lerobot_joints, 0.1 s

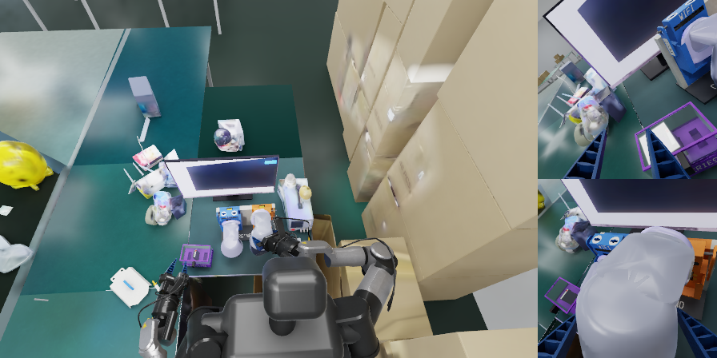R joints -57 -51 60 -136 -22 66 -9, 386 37 291, 61 54 -58, 45 -84 -31, 93. L joints 42 34 14 -113 -21 -23 66, 306 402 218, 98 -13 -16, -20 -82 -54, 37. Camera -94 36 1450, 55 -3 -83, -5 -100 0
{"right_j1.pos": -57.4, "right_j2.pos": -51.4, "right_j3.pos": 60.5, "right_j4.pos": -136.2, "right_j5.pos": -21.9, "right_j6.pos": 66.4, "right_j7.pos": -9.5, "right_grip.pos": 92, "left_j1.pos": 42.2, "left_j2.pos": 34.1, "left_j3.pos": 13.6, "left_j4.pos": -113.0, "left_j5.pos": -20.9, "left_j6.pos": -22.9, "left_j7.pos": 65.5, "left_grip.pos": 37}

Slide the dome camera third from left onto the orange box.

{"right_j1.pos": -52.6, "right_j2.pos": -45.4, "right_j3.pos": 71.5, "right_j4.pos": -132.7, "right_j5.pos": 3.0, "right_j6.pos": 70.1, "right_j7.pos": -12.8, "right_grip.pos": 70, "left_j1.pos": 46.0, "left_j2.pos": 35.6, "left_j3.pos": 14.4, "left_j4.pos": -118.1, "left_j5.pos": -15.4, "left_j6.pos": -8.5, "left_j7.pos": 57.2, "left_grip.pos": 36}
